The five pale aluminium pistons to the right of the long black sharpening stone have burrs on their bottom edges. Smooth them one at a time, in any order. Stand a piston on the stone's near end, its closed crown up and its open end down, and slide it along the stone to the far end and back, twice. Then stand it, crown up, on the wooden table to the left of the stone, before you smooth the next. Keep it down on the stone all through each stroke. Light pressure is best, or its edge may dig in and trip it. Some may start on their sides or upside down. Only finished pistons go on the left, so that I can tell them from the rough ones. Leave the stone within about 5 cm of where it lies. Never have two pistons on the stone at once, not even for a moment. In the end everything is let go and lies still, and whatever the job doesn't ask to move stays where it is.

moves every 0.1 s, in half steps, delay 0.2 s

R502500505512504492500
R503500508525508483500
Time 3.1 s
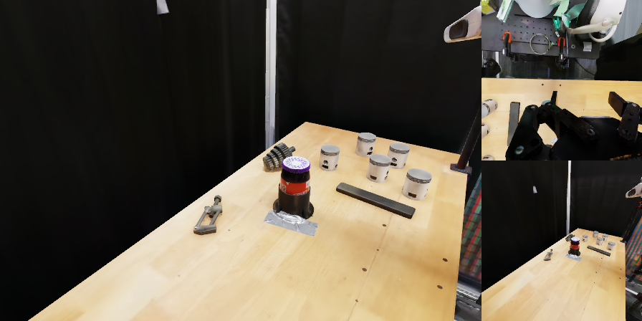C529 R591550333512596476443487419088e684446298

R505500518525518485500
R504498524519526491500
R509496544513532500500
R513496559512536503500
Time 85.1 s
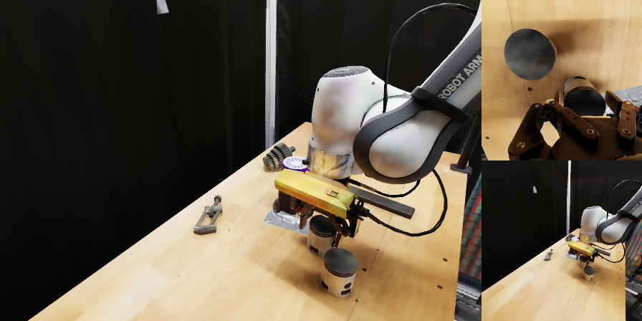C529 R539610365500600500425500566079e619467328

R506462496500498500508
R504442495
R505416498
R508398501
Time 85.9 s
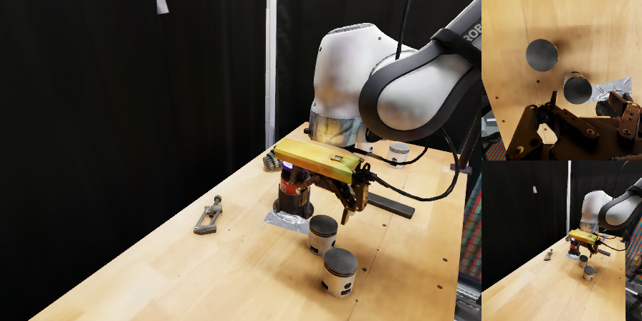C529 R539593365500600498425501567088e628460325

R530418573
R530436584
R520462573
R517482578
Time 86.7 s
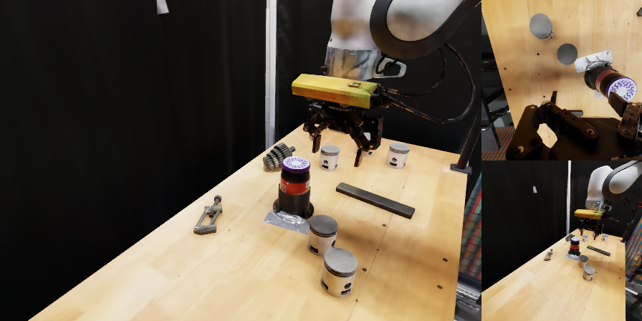C529 R548572382499600499426500567088e639453326

R514512605
R501516580
R501516580
R499516583
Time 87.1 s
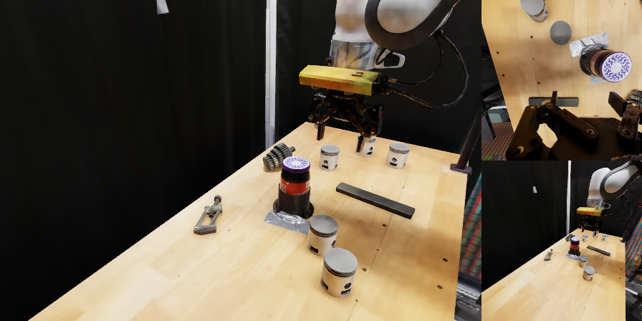C529 R554571396500600500426500567088e639454329

R504514597
R508520607
R511526611
R509530610
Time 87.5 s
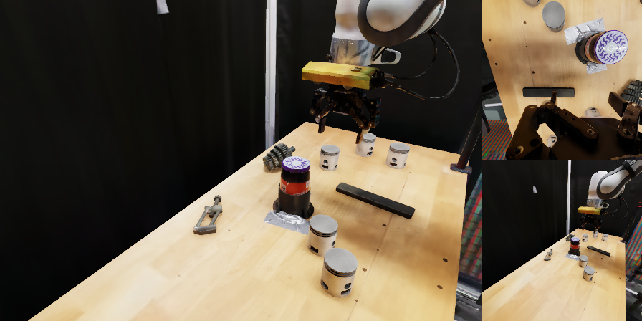C529 R556571405500600500425500567088e638456332

R500528581
R497536580
R498544581
R502552591
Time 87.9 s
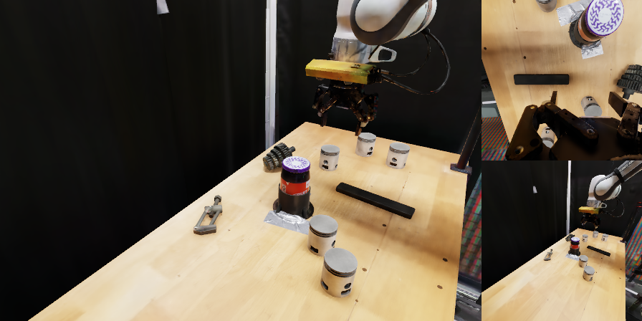C529 R561573418500600500426500567088e636459338

R500548581
R501556584
R500560586
R502562587
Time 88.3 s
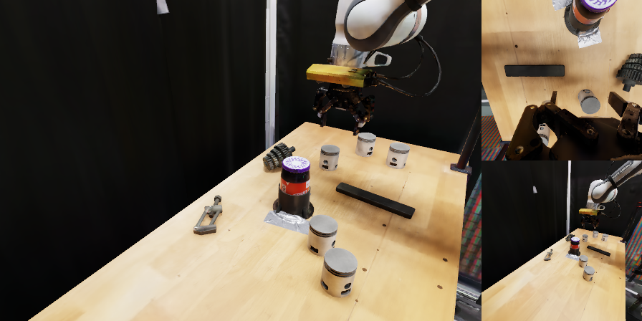C529 R564577427500600499426500567088e634463343

R502562587
R499558579
R494552570
R490544557
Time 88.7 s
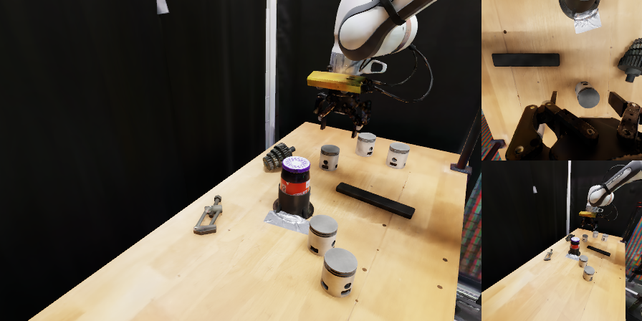C529 R567583437500600499426501567088e631468349

R489538548
R488534541
R488532536
R489530534
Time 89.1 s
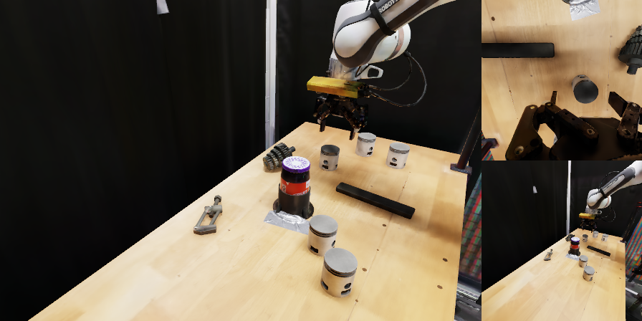C529 R569588443500600499426501567088e629473353

R490530533
R489526528
R490526526
R490528526
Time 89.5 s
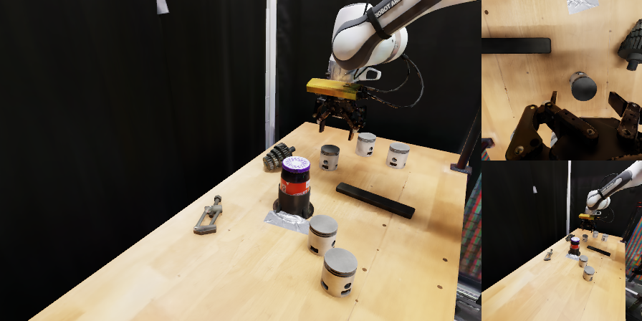C529 R569590447500600500426500567088e629475355

R487526523
R486524520
R486522516
R485520513
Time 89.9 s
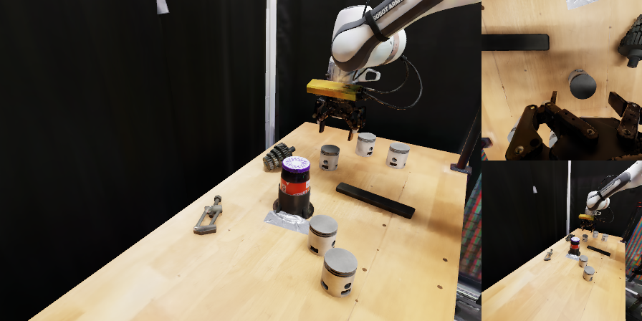C529 R570591448500600500426500567088e629476356

R486518511
R486518511
R489516510
R491514509
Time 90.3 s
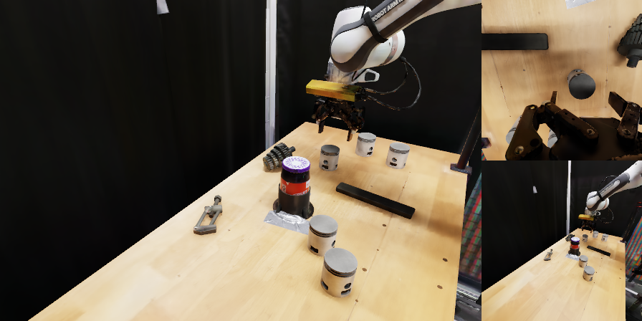C529 R569591449500600500425500567088e628477356

R495506506
hold
R502496501
R503494499
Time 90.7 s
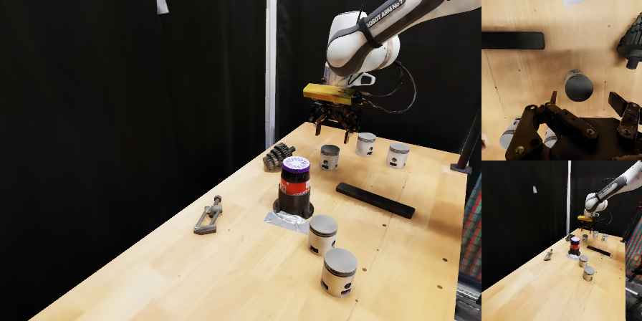C529 R568594450500600500425500566088e627480358

R505496498
R505498498
R504498495
R502498495
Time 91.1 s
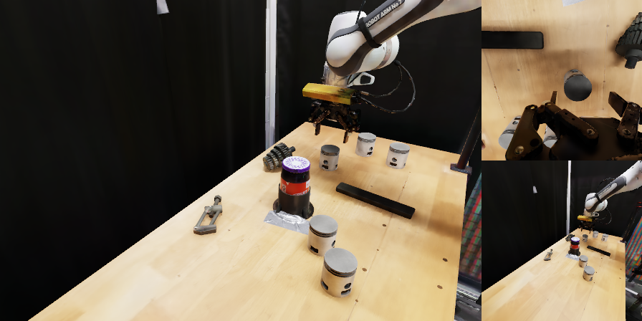C529 R568593451500600500425500566088e627480358

R502498495
R502498495
R502498495
R502498495
R502498495
R502498495
R502498495
R502498495
R502498496
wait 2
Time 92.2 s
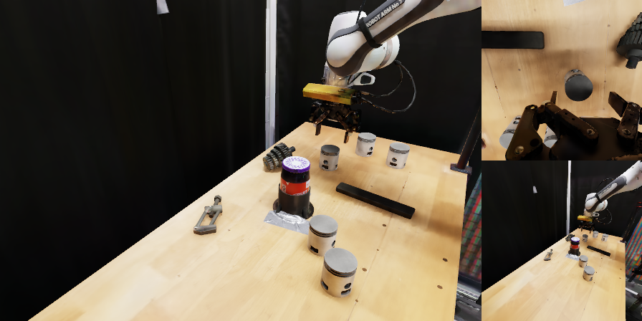C529 R568593450500600500425500566088e627480357

hold
hold
hold
R499508502
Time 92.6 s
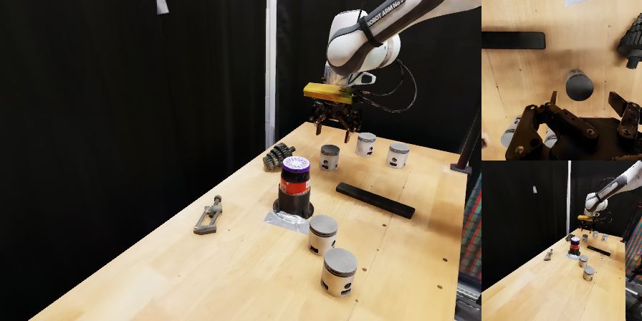C529 R568593450500600500425501566088e627479357

R499516502
R498534504
R496550505
R494548508
R491554511
R490552513
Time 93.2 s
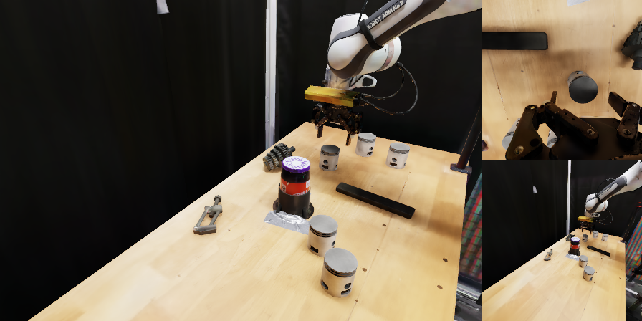C529 R569596449501600499425502566088e627480357

R489548515
R487542514
R487538514
R485534513
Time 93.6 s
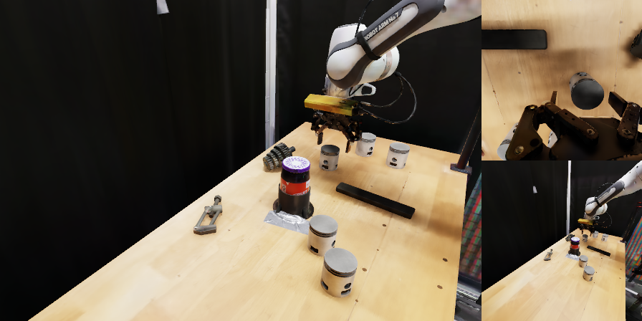C529 R570601448502600499425502566088e625482358

R485534513
R487532514
R487532514
R487530514
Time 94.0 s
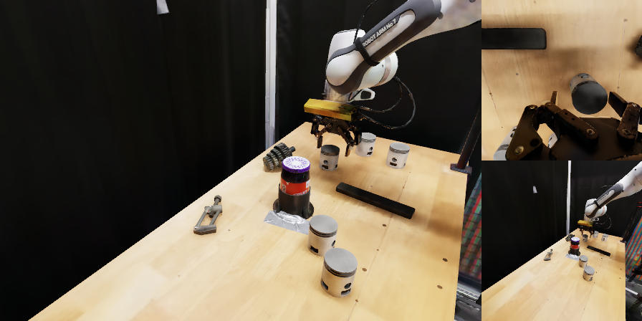C529 R570604448502600499425502566088e625483359

R487526514503500503489
R486520516503500503488
R486518516501500503490
R487516514
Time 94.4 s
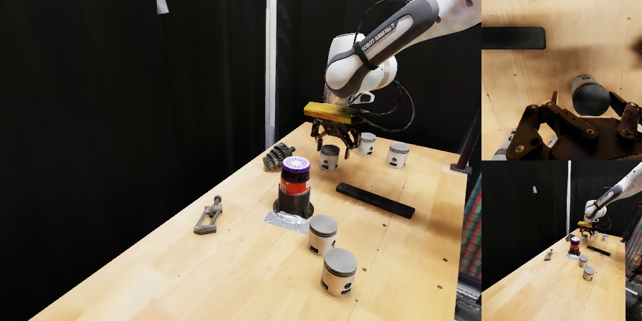C529 R570606448502600499425502566081e624484359

R487516514
R487514514
R489512515
R492506514
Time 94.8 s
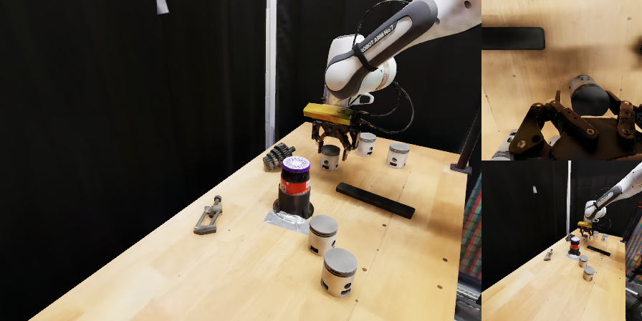C529 R569607448501600499425502566076e624485360

R496502509
R498498505
R500496500500500500460
R500496496500500500460
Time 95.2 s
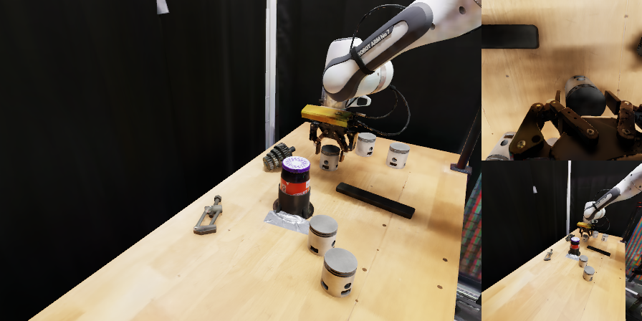C529 R568608450500600500425501566076e624487361

R502498495500500500460
R502498495500500500460
R502498495500500500460
R502498495500500500460
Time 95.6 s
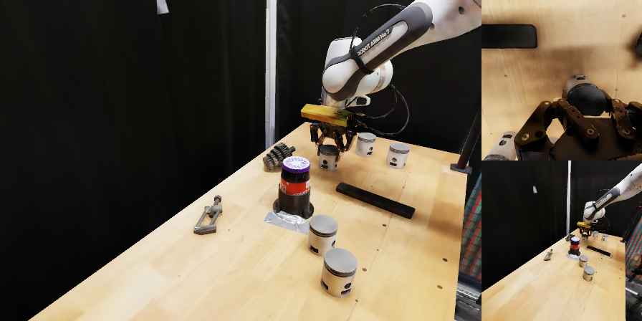C529 R568608451500600500425500566058e624487361

R502498495500500500460
R502498495
R502498495
R502498495
R502498495
R502498495
R502498495
R502498495
R502498495
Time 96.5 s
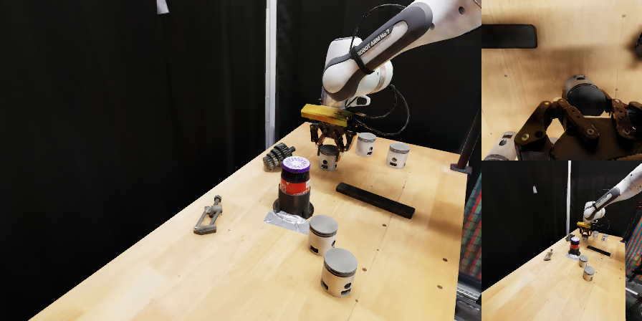C529 R568608451500600500425500566058e624487361

R502498496
hold
hold
hold
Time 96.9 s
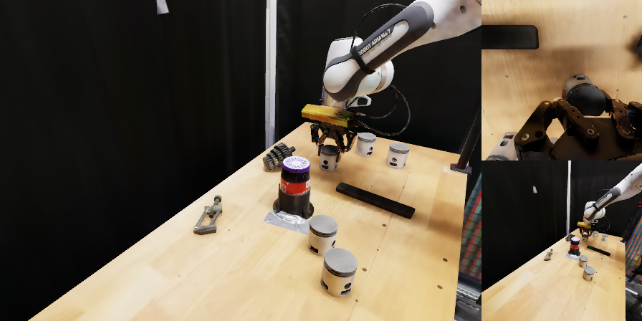C529 R568608450500600500425500566058e624487361

hold
R504488495
R508478488
R518454466
R525430450
R535428433
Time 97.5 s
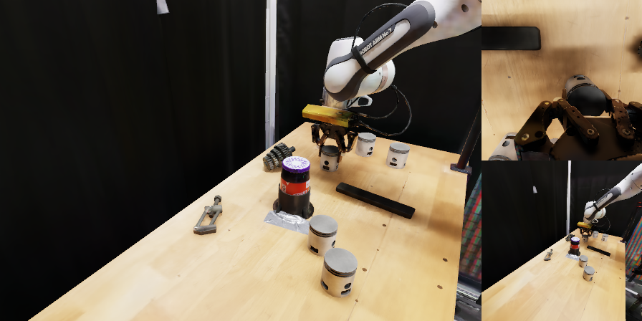C529 R568608449500600499425501566058e625485360

R545434421
R548448423
R554466419
R556476420
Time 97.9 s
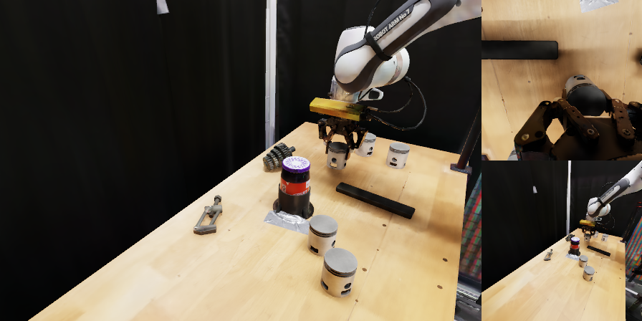C529 R572600437499600498425501566058e628474353

R557482418
R555482417
R553480418505502498490
R552478420505502498490
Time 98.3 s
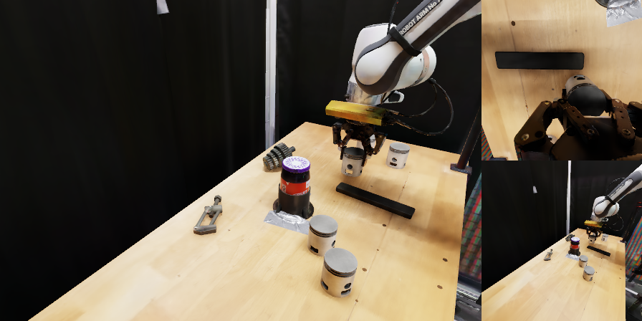C529 R578600426500600497425502566058e633466347

R537476449507504499490
R536474450507504499490
R536476450506504501490
R539478443506504501490
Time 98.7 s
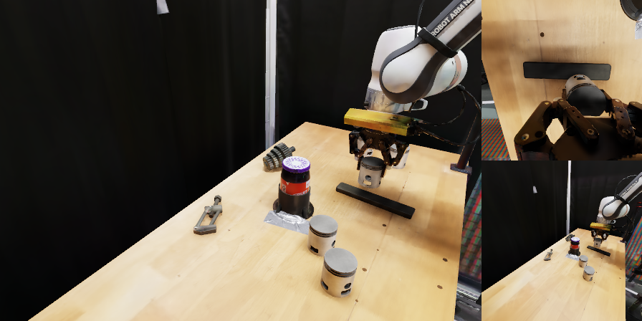C529 R585600412500600497424502565058e638460340

R541478435506504501490
R539478439506504501490
R530476454506504501490
R521484468506504501490
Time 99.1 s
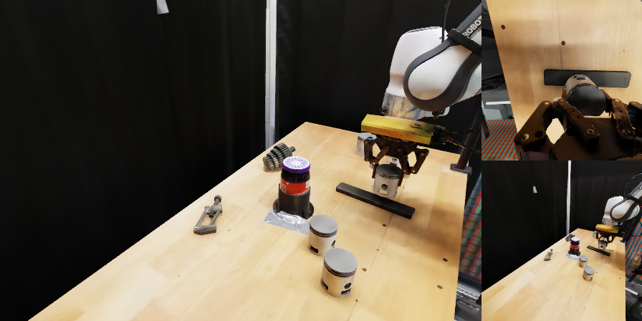C529 R591600401501600497424503565058e643455335

R515492482508504501490
R510498493508504501490
R503504503506504501490
R496504514506504501490
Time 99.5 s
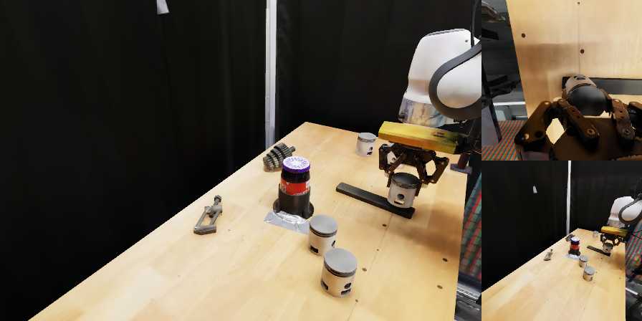C529 R596601392501600497424503565058e647452331

R490502522506506501490
R486502526505506502490
R483506527505506502490
R482508529505504502490
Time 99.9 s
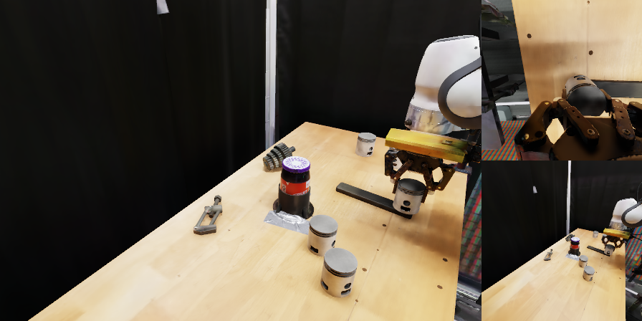C529 R598603390501600497424502565058e647452331

R480510528504504502490
R480510530504504502490
R480508530
R479506532504504502490
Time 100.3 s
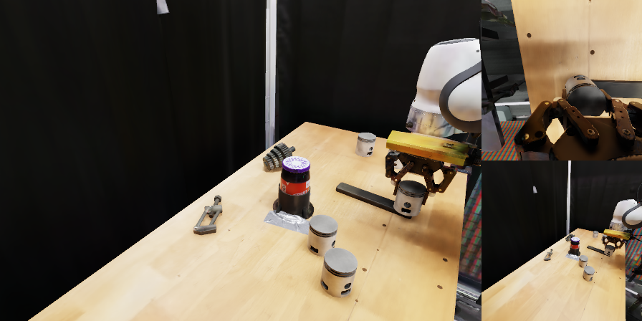C529 R599604389501600498424502565058e646452331

R479504532
R479504532
R479504532
R479504532
R479504532
R479504532
R479504532
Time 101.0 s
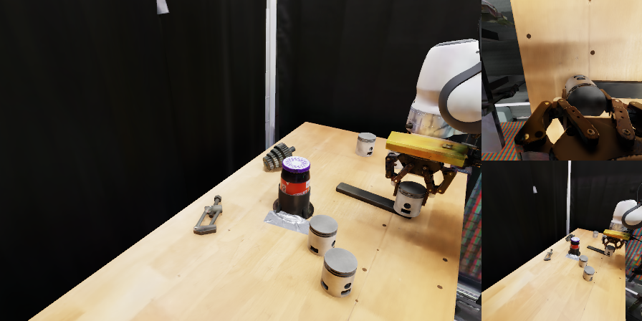C529 R599605389501600498425502566058e646452332

R486506526
R491506520503502499490
R482506529
R472504538
R466504542
R461502546504502500490
R460506543
R465500539e475516515
R458500544
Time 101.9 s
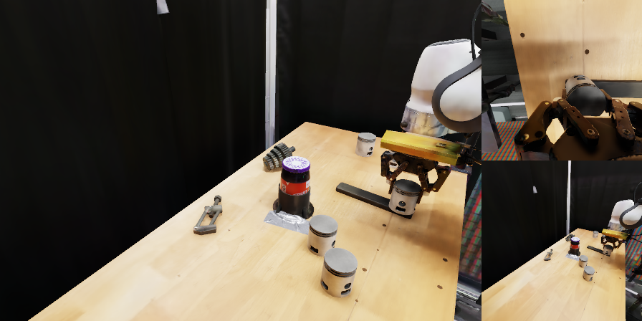C529 R597605391501600498424502566058e644453333

R458504544
R464508536
R465504533
R465504533
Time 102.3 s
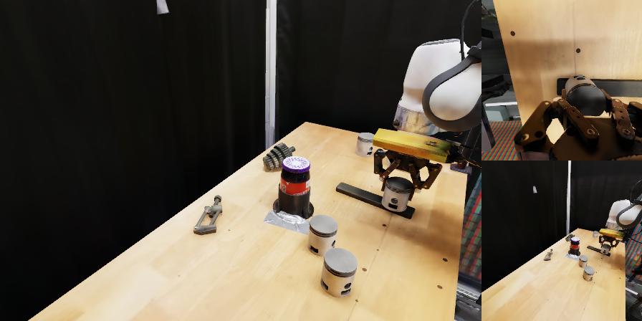C529 R593605395500600499424501565058e642454334

R465504534
R465502533
R465504533
R465508533
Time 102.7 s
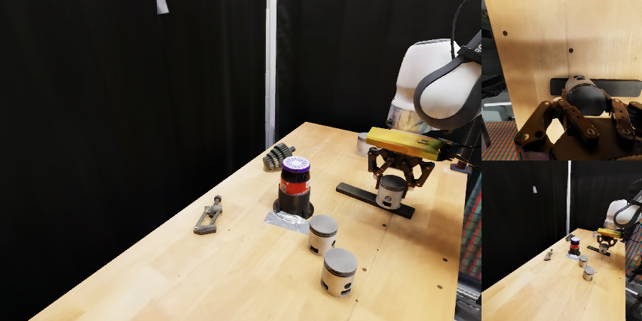C529 R591605397500600500424500565058e641456335

R465512533
R465506533
R461502537
R455500541
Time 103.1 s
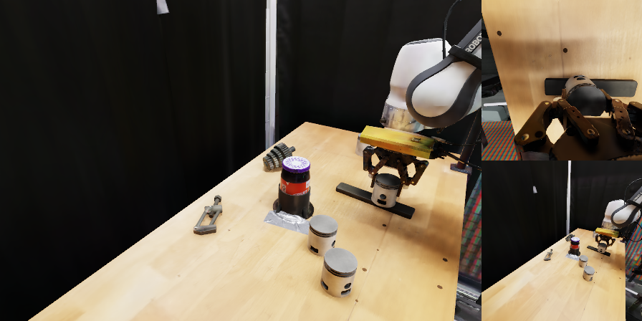C529 R589605399500600499424501565058e639457336

R461504537
R464508536
R467508533
R465508533
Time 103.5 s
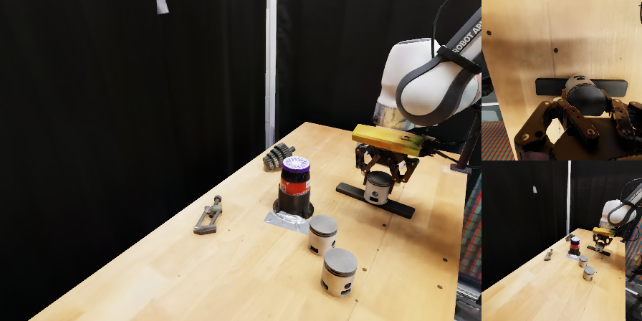C529 R585605402500600500424500565058e637458337

R465512534
R463512534
R461512537
R458512538
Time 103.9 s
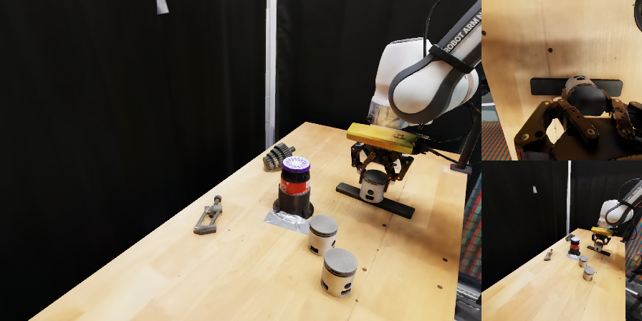C529 R583605404501600499424501565058e636459338

R458512540e471528524
R451512546
R453514545
R457508542e472530522
